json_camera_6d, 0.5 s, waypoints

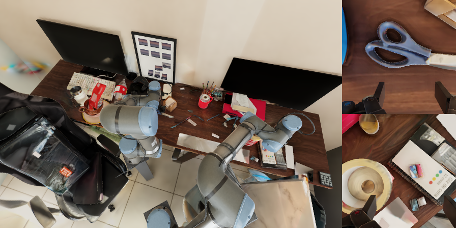R 622 158 1050, 19 38 90, 56 71 -42, 87. L -111 -10 1324, -1 56 83, 97 19 -11, 67. Camera 1194, 0 -50 -86
{"right": {"position": [0.622, 0.158, 1.050], "rotation": [0.804, -0.589, 0.077, 0.562, 0.712, -0.421], "gripper": 0.087}, "left": {"position": [-0.111, -0.010, 1.324], "rotation": [0.223, -0.807, 0.548, 0.975, 0.192, -0.114], "gripper": 0.067}}

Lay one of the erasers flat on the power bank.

{"right": {"position": [0.645, 0.233, 1.081], "rotation": [0.470, -0.839, 0.275, 0.879, 0.414, -0.238], "gripper": 0.087}, "left": {"position": [-0.111, -0.010, 1.324], "rotation": [0.224, -0.806, 0.548, 0.974, 0.193, -0.115], "gripper": 0.066}}
